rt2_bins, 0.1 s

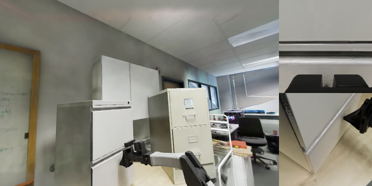R 681 100 244, 94 29 -19, 30 -96 -2, 0. Camera -25 524 637, 75 -66 11, -66 -75 -5

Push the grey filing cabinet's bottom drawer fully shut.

0 119 125 128 128 126 128 255
